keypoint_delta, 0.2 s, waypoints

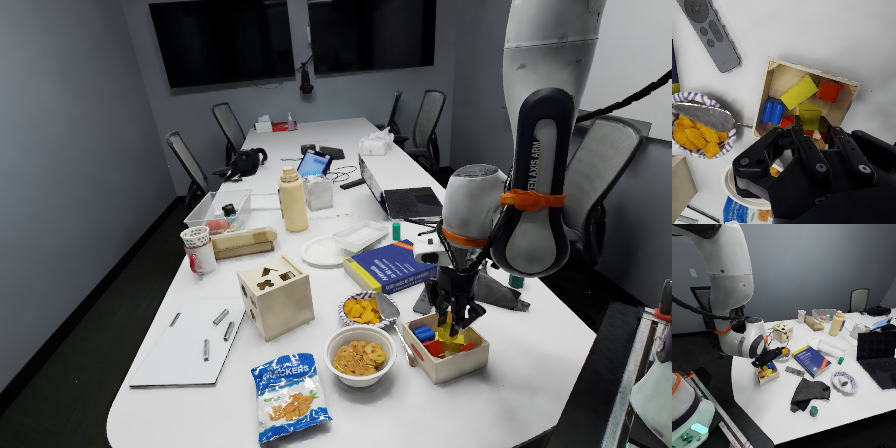R 191 529 586, -7 100 5, 55 7 -83, 29. Camera 618, -4 42 91, 100 9 0

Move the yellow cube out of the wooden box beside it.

R529465518522501483483497527
